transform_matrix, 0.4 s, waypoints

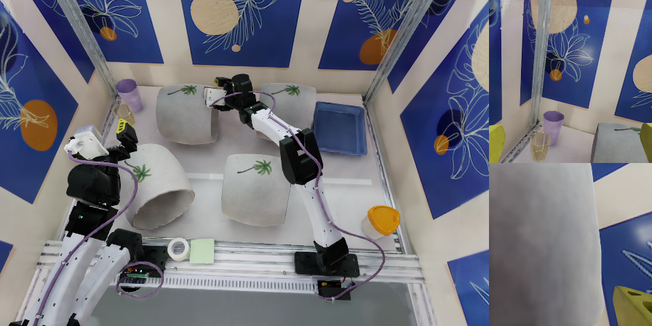R 584 87 185, 68 67 -30, 52 -15 84, 55. L 246 330 373, 95 25 16, 23 -96 17, 93. Camera -180 -42 930, 51 1 -86, 3 -100 1
right matrix: -0.519 0.520 0.679 0.584 0.728 -0.148 0.670 0.087 0.449 0.841 -0.301 0.185; gripper: 0.055
left matrix: -0.195 0.228 0.954 0.246 0.123 -0.959 0.255 0.330 0.973 0.168 0.159 0.373; gripper: 0.093

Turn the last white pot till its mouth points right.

right matrix: -0.541 0.509 0.670 0.583 0.709 -0.153 0.689 0.090 0.453 0.847 -0.279 0.191; gripper: 0.064
left matrix: -0.196 0.228 0.954 0.246 0.124 -0.959 0.255 0.330 0.973 0.168 0.160 0.373
